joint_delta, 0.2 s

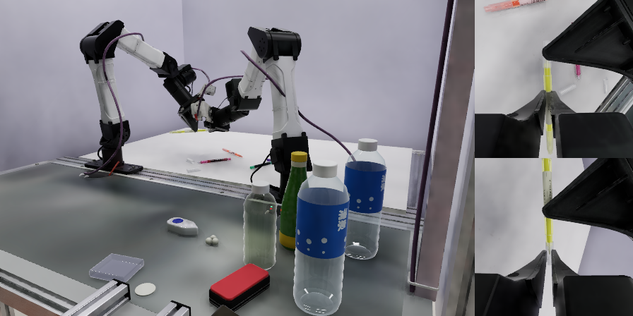R joints 49 107 56 22 -30 -86, 288 115 104, 11 90 -42, 38 35 86, 9. L joints -13 82 56 -41 33 19, 266 160 109, 20 -61 -76, -67 -65 35, 9. Camera -770 -561 325, 85 45 -26, 47 -88 0

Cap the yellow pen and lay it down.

R525504502510448504491 L495499512557517500491
